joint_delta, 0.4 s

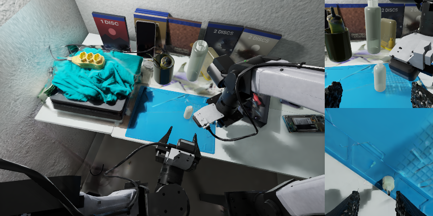R joints 21 98 62 -56 0 -95, 263 -208 41, -3 -2 -100, 90 44 -4, 38. L joints -85 116 40 70 -65 -4, 191 -72 117, 94 -33 -6, -34 -94 -2, 69. Camera 48 -1 549, 47 -3 -88, -4 -100 2

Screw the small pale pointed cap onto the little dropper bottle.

R498525482561500498501 L500500500500500500501
